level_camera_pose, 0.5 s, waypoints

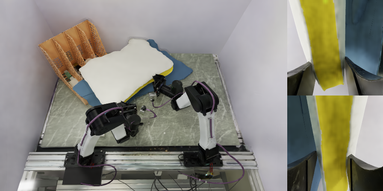R 88 864 652, -83 7 55, -4 -100 6, 54. L -110 864 472, -29 6 96, -2 100 -7, 50. Camera 963, 3 85 52, 100 -4 0
R522716413417507555496400506054 L472716368471506596498600493050

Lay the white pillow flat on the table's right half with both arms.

R523714412417506555496400505014 L473714368473507596500600493008
